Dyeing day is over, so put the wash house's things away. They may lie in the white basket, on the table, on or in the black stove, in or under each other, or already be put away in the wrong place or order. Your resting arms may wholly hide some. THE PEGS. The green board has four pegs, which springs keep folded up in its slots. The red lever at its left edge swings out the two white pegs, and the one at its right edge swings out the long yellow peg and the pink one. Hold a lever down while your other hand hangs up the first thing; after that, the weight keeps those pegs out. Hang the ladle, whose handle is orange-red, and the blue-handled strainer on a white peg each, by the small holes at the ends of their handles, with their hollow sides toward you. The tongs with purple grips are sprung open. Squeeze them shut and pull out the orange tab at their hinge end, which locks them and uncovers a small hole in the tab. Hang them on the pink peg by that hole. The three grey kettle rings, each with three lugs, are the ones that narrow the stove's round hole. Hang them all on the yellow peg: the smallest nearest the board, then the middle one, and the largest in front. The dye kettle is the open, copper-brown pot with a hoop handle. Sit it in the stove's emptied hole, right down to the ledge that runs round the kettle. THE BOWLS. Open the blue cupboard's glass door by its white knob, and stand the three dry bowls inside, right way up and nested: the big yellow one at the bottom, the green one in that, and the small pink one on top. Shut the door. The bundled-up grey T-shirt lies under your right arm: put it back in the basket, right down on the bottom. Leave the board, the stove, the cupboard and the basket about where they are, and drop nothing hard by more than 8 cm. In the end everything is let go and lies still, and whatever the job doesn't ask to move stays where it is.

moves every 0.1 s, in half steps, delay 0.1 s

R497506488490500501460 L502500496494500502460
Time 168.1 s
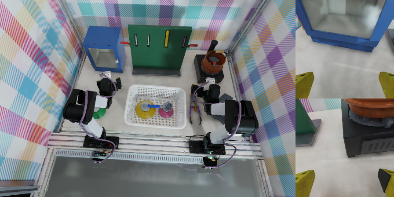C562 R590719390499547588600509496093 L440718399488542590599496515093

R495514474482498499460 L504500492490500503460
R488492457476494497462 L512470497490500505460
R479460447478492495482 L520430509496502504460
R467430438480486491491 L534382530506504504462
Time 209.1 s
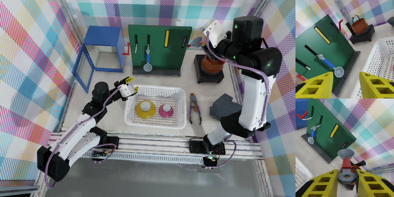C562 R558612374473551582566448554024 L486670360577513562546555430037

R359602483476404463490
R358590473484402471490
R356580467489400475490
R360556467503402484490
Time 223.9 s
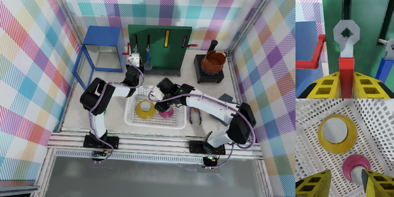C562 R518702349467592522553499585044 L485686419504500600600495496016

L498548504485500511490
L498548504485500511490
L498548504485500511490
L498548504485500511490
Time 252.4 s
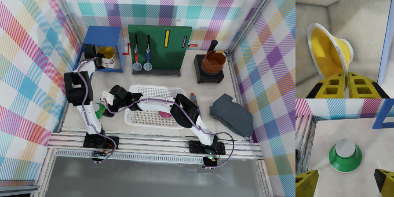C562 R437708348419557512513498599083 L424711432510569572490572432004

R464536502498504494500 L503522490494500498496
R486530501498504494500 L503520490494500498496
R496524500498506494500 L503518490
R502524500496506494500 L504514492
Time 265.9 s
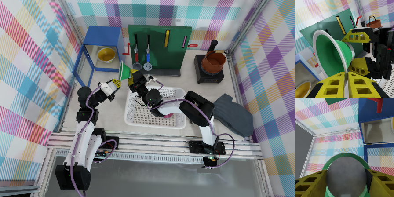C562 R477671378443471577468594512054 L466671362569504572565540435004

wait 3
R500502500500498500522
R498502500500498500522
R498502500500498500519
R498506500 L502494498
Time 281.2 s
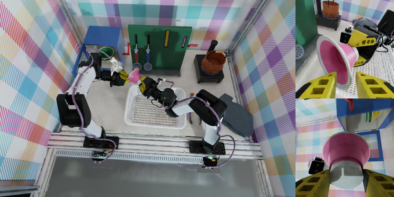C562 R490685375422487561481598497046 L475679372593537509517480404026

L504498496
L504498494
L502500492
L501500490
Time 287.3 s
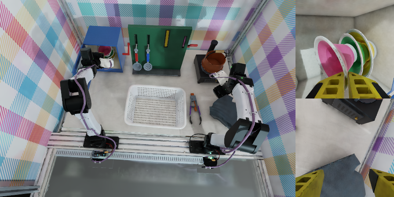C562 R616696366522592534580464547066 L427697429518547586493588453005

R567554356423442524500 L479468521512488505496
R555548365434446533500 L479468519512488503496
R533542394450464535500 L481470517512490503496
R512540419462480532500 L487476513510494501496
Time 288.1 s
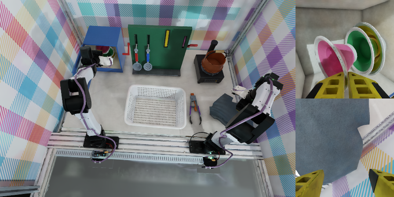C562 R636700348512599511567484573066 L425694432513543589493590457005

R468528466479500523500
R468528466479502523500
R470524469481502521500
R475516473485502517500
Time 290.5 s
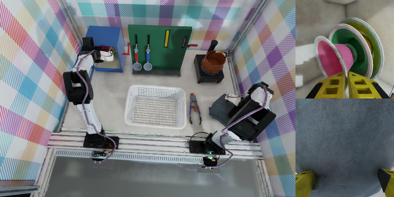C562 R631717343502600501567498574092 L424701438510567573492574433005

R504552502 L507520486490504505496
R504548504 L507520486490502503496
R504548504 L507520486490502503496
R504546504 L507518486490502503496
R504546504 L507518488490502503496
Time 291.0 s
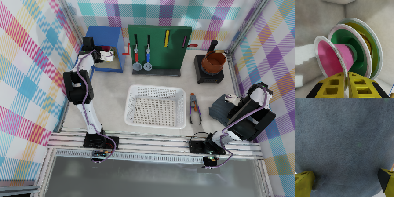C562 R631717343502600501567498574092 L424701437510569572492573432005

R504546504 L503514490492502502496
R504546504 L502510494
R504546502 L498504498
R504546504
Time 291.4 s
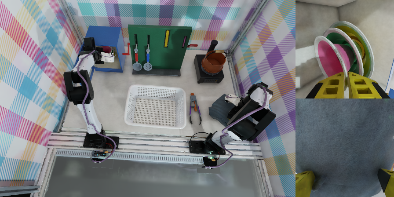C562 R631717343502600501567498574092 L425703436510571569490570429005

R504546502
R504546504
R508548508502500498460 L500498502502500500514
R513546511504500496460 L500498502502500500510
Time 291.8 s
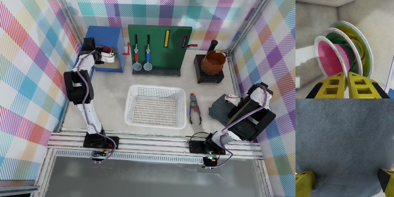C562 R631717343501600501567498574075 L425703436510571569490570429007

R508544508502500498460 L500498502502500500507
R502554500498500500460
R502550502498500500460
R506550508500500498469 L500498500
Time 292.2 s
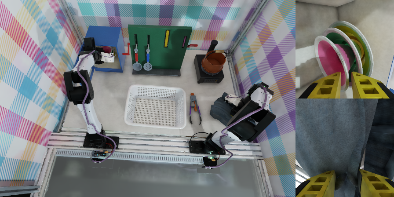C562 R630716342501600501568499574031 L425703436510571569490570429015

R508548508500500498470 L500494494
R508546508500500498470 L499488486500502500500
R508542510 L496478470
R508542510 L496466454
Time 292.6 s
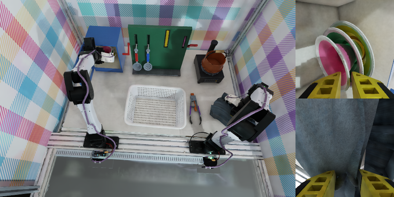C562 R630716342501600500568499574031 L425703436510571570490570430014

R508540510 L494458430
R508538510 L497456408
R508538510 L493468396
R508538510 L491484394
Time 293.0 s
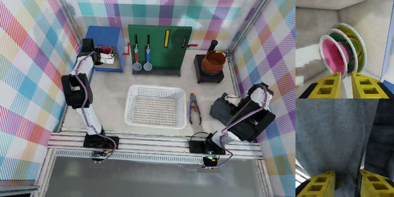C562 R630716342501600500568499574031 L425698429509570571488571431014

R508538510 L492498412
R508538510 L496502430496500494500
R508538510 L502500454498502494500
R508538510 L502500466498502494500
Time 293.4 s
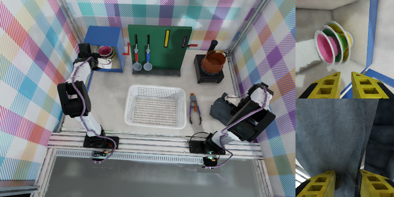C562 R630716342501600500568499574031 L423697419508571570488570430014

R508538510 L503496476500502494500
R508538510 L503496478500502494500
R508538510 L503496478500502494500
R508538510 L503496476500502494500
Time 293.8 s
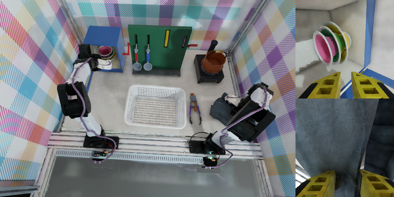C562 R630716342501600500568499574031 L423697418508571570489570430014

R508538510 L501494482
R508538510 L501494488
R508538510 L504498494
R508538510 L504506496
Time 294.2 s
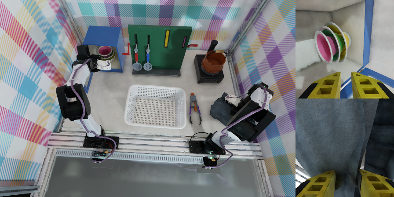C562 R630716342501600500568499574031 L423696416510570571489571431014

R508538510 L502506496
R508538510 L500506496
R508538510 L500504496
R508538510 L500504498
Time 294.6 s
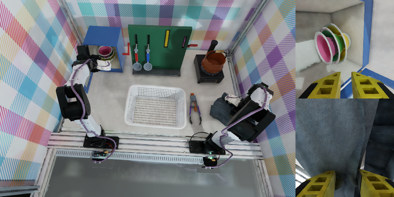C562 R630716342501600500568499574031 L424696415510570570489571430014

R508538510
R510538509
R510538509
R508538510
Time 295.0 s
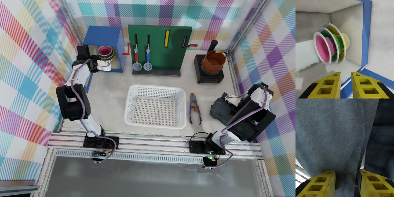C562 R630716342501600500568499574031 L424697415511571570490570430014

R506528508 L499496490501490490500
R504518506498500500490 L501492480501482478500
R498490496496500502490 L499482448502464458500
R492462490492500504490 L498466426507450442500
R492430490494500504490 L497458402508440429500
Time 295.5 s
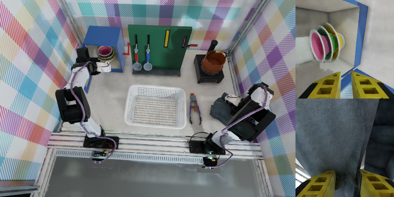C562 R630716342500600500568500574031 L424697408511571569505569428014

R492406490 L499452396508434425500
R492392494500498498484 L501454396508434421500
R488386497504498496500 L503464392506434420500
R478374505513498487500 L499474394502436418500
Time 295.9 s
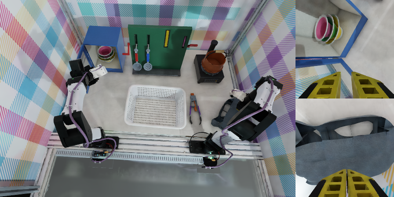C562 R632702343500600500569500573000 L424690390510564576549564440014

R471360516523498481500 L495476398502438418500
R500500500500500500500 L500500500500500500500
R500500500500500500500 L500500500500500500500
R504526494494502504500 L501506514498506506500
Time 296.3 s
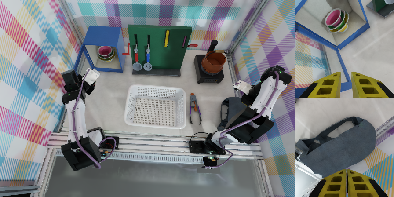C562 R630688346505600507567492574000 L423686377508559581574551456014

R504498508 L492492504
R502492506506498494500 L494482504506496502500
R502492506506498494500 L494488506
R504492506506498494500 L494490506
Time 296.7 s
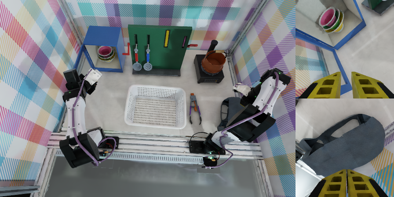C562 R630691345502600503568496573000 L424687377509560579573550453014

R504492506506498496500 L494490508
R506494506506512494540 L494486500504490492500
R508496506506526494540 L494482492505484484500
R512504505506550494540 L485472479508472470500
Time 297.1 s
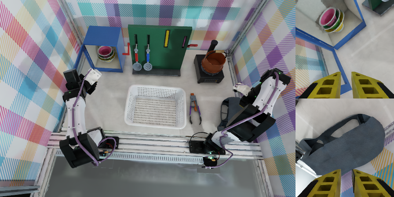C562 R631691345503600504569496572027 L424687377509560580575549455014

R514510501504570496540 L476466467510462455500
R516518497504584496540 L464472460507454442500
R516526493502594498526 L458484458503452432500
R518530491500598498510 L450492462503454432500
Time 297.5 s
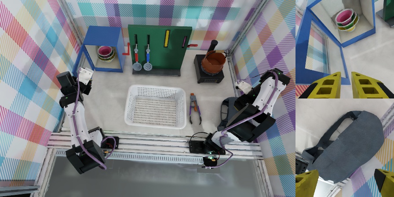C562 R631692346503600504587495549086 L418680373501553585590536477014

R521528489500602496500 L448488467503458434500
R525530489500598496500 L439478483506470452500
R526534491500594496500 L428468500508480466500
R526542493500574496500 L415466526509490482500
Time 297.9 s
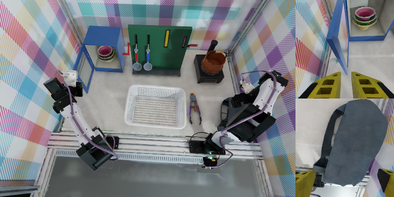C562 R633696344503600503600497501092 L404677367492551585600509505014

R524548495500558496500 L406476543506498492500
R520552495498536496500 L417486560506500500500
R518554497498522494500 L428486572508502506500
R516546497496512494500 L458488574510504509500
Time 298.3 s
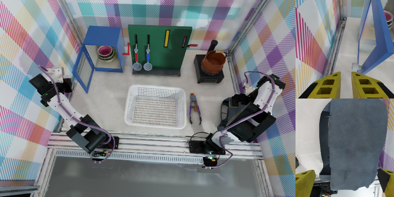C562 R633701343503600502598498481092 L392680372492555583600500510014

R514538495496508496500 L472494576510504509500
R514526495496506496500 L491500563508504508500
R512522493494506496500 L496502548504504506500
R512520493494506496500 L494498530504500506500
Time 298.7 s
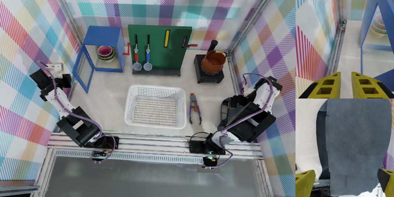C562 R633704343503600502598497479092 L389682381494553585600500507014

R512518493494506496500 L491498520
R510518492494504496500 L489496517502498506500
R510518492494504498500 L491500514
R510516493494504498500 L491500514
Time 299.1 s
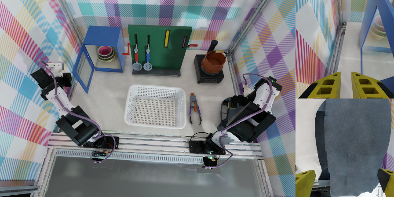C562 R634705343504600502598497479092 L389681382494552585600500507014

R508510496 L493502514
R506506498 L493500512
L494498508
L496494504
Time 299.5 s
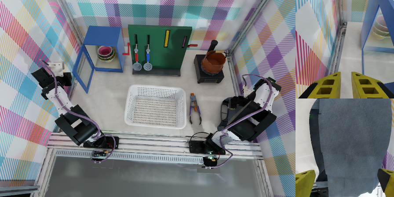C562 R635707342505600499597495477092 L389682383493552585600501507014

L498494502
L500494502
L500494502
L500496502
L500496500
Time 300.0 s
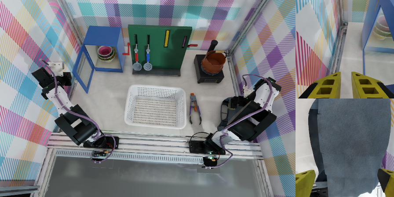C562 R635707342505600499597495477092 L388682384493552585600502508014

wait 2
R500504502
R502510504502500500500
R502512504
R502514504
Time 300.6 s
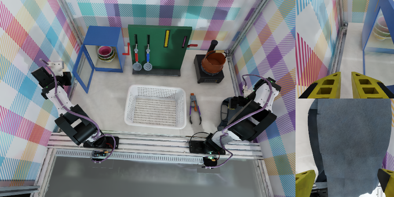C562 R635708342505600499597495477092 L388682384492552585600502508014

R502516506
R502516506
R502518504
R500518504
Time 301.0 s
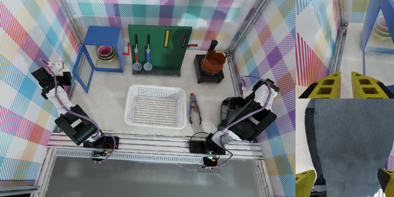C562 R635710342504600499597495477092 L388682384492552585600502508014

R500516504504498500500
R502516506
R502516506
R502516506
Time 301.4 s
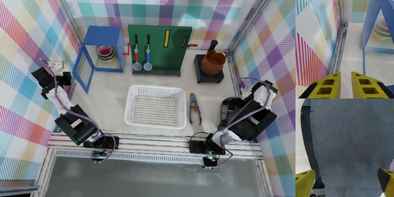C562 R635713342505600499597495477092 L388682384492552585600502508014

R500518506
R502518506504498502500
R500518506
R500518506
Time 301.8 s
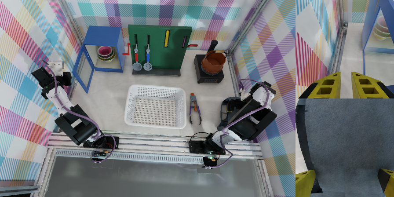C562 R635716342505600499597495476092 L388682384492552585600502508014

R498518506
R496518506
R496520504
R494524502
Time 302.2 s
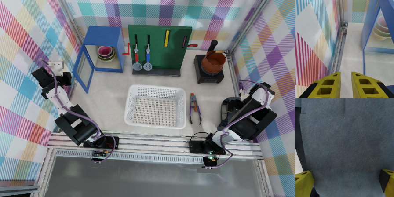C562 R636717342506600500597494476092 L388682384492552585600502508014

R492526500500498506500
R490530499500498508500
R488534499500498508500
R486538497499498510500
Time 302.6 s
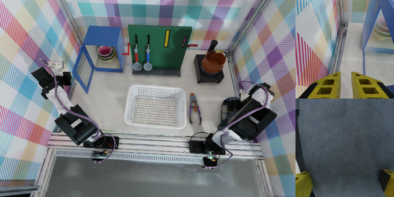C562 R637718343508600502597493475092 L388682384492552585600502508014

R482542495499496510500
R480546493497496512500
R476546491497496514500
R471548487495496516500
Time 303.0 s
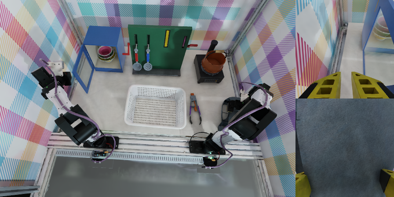C562 R638719344510599503596491475092 L388682384492552585600502508014

R500500500500500500500
R500500500
hold
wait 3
R496504500500500502460 L504500500
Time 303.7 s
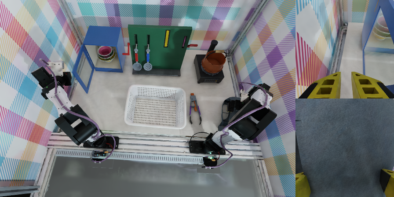C562 R639720344511599504596490475092 L388682384493552585600502508014

R498504500500500502460 L510502499
R494512496498500502460 L522506497500502498500
R490524493496498504465 L534508494500502496500
R485530489494498506475 L550512491
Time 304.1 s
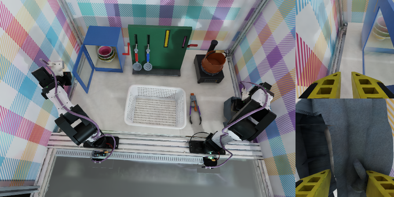C562 R640717345513599507596489474041 L389681384493552585600502507014

R481536487494498508483 L559520487500498494500
R479536485492498508484 L569524486500496494500
R479538485492498508484 L573520488502492496500
R479538485492498508490 L578512498506488500500
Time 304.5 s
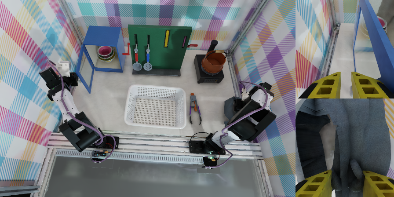C562 R640717345514599507596488474037 L400682383497551586600500503014

R477538485492498508490 L576506506510486501500
R477538485493498510490 L573502516512484501500
R477538485493498510490 L565502525514484501500
R477538485491498510490 L564498537516484501500
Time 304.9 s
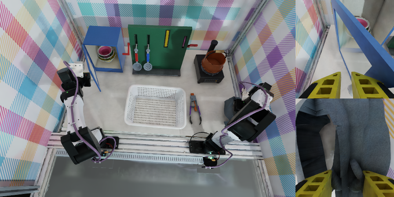C562 R640717345514599507596488474037 L417682384500548588600499501014

R477538485491498510490 L562496545516484501500
R477538485491498510490 L561494555518484501500
R477538485491498510490 L557498563518484499500
R477538485491498510490 L552502569516484499500
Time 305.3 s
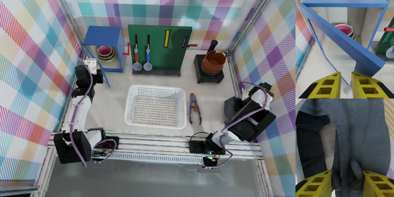C562 R640717345514599508596488474037 L435682392503544590600499497014

R477538485491498510490 L550496574516484499500
R477538485491498510490 L544486582518486499500
R477538485491498510490 L543470590522488499500
R477538485491498510490 L533464590524488499500
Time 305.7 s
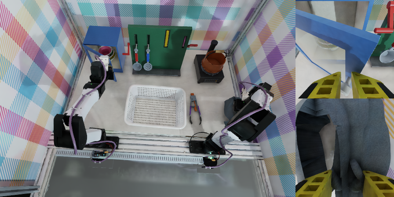C562 R640717345514599508596488474037 L445686401504545589600499496014

R477538485491498510490 L528468585524490499500
R477538485491498510490 L520472573520490499500
R477538485491498510490 L513474565518490499500
R477538485491498510490 L509476558516490499500
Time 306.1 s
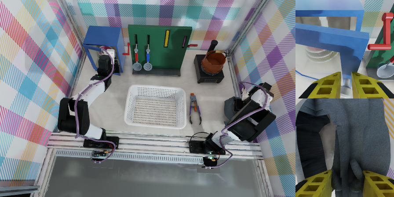C562 R640717345514599508596488474037 L452686412504541591600499496014

R477538485491498510490 L507478554516490499500
R477538485491498510490 L502482548514490499500
R477538485491498510490 L500484544512492499500
R477538485491498510490 L498486534512492499500
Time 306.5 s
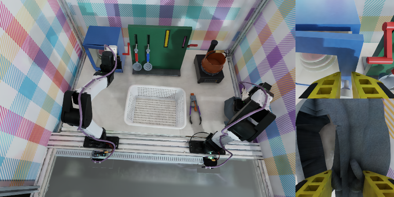C562 R640717345514599508596488474037 L454685420503539592600500496014

R477538485491498510490 L497486528512492499500
R477538485491498510490 L495488520510492499500
R477538485491498510490 L495486518510492499500
R477538485491498510490 L495488514510492499500
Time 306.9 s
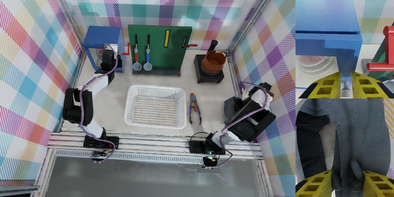C562 R640717345514599508596488474037 L454685421503538592600499496014

R477538485491498510490 L495488514510492499500
R477538485491498510490 L495490514508492500500
R477538485491498510490 L495490512508492500500
R477538485491498510490 L495490510508492500500
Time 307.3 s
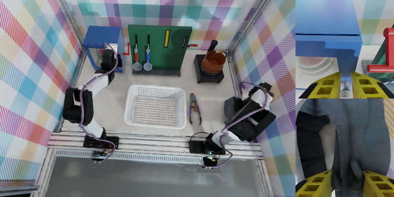C562 R640717345514599508596488474037 L454685422502537593600500498014

R477538485491498510490 L496492506506494500500
R477538485491498510490 L496492508506496500500
R477538485491498510490 L496492508506498500500
R477538485491498510490 L496492508506498500500
